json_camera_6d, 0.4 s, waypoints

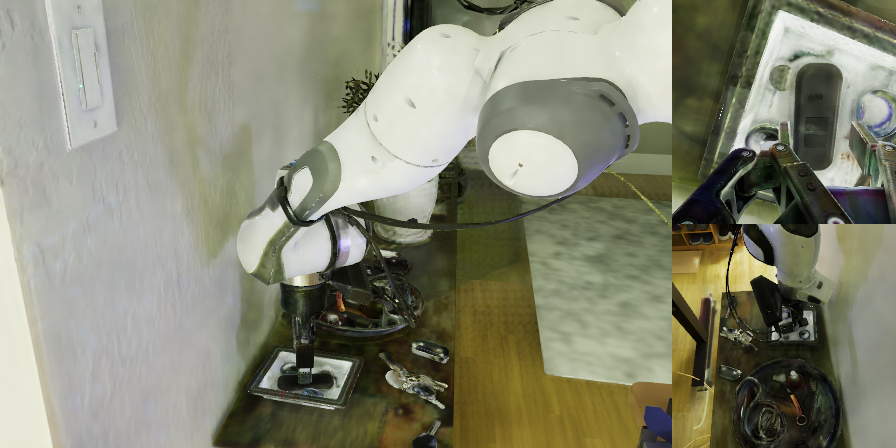R -52 235 1021, -1 93 36, 9 36 -93, 47. Camera 622, 0 -93 -36
{"arm": {"position": [-0.052, 0.235, 1.021], "rotation": [0.996, -0.019, 0.089, 0.090, 0.358, -0.929], "gripper": 0.047}}

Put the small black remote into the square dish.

{"arm": {"position": [-0.027, 0.161, 0.967], "rotation": [0.996, -0.034, 0.083, 0.089, 0.357, -0.930], "gripper": 0.087}}
